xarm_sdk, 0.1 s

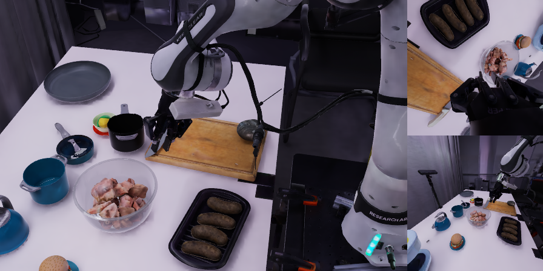R 542 -109 176, 25 25 -94, 68 65 35, 32. Camera 260 712 970, 15 -74 -66, -98 -20 0
arm.set_servo_cartesian([542.0, -109.0, 175.9, 159.3, -0.7, 134.0])
arm.set_gripper_position(313)

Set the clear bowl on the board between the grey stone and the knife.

arm.set_servo_cartesian([543.8, -110.2, 175.0, 159.2, -0.3, 134.2])
